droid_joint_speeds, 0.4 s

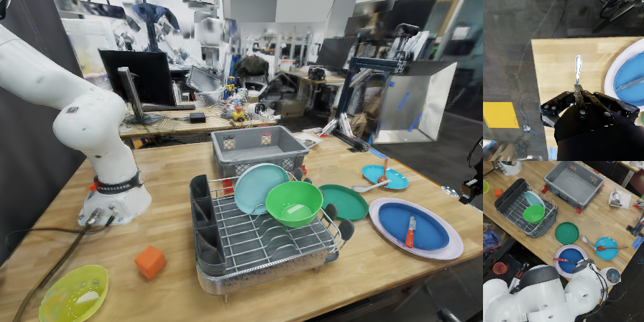R joints -45 32 8 -130 -8 162 -29, 423 -309 72, 1 0 -100, 3 100 0, 4. Camera 170 565 528, 81 -24 -54, -27 -96 2

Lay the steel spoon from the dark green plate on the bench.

[0.00, 0.19, -0.03, 0.08, -0.05, 0.11, 0.01, 0.99]
